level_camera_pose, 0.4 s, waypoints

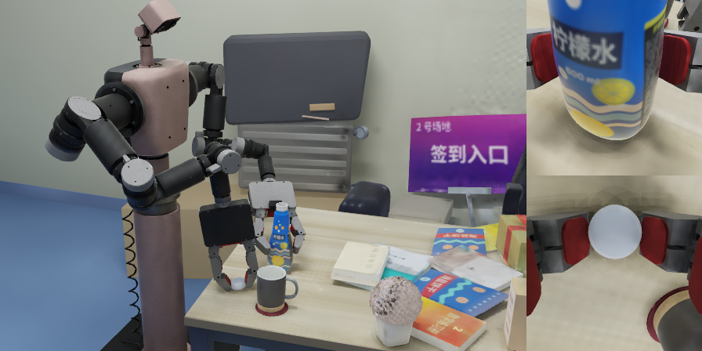R -73 921 1582, 14 99 2, 99 -14 7, 32. L 55 855 1676, 14 48 -87, -99 0 -16, 53. Camera 931, 0 34 94, 100 0 0
R482730646514599502599486507032 L514714669514548413401500484053

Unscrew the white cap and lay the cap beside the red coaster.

R482730646514599502599486507031 L514714669513547413401500485004
